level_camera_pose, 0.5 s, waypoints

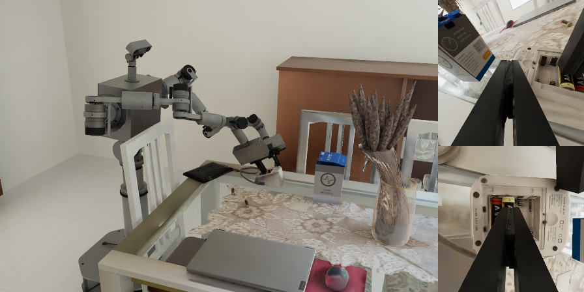R 207 776 1801, 52 84 17, 84 -46 -30, 0. L 274 749 1829, 19 29 -94, -90 43 -5, 0. Camera 836, 0 34 94, 100 0 0
R552694700552584517584454470000 L568687707519529406410543495000

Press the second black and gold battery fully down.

R550691701552584518584454471000 L568688707519531407410543496000
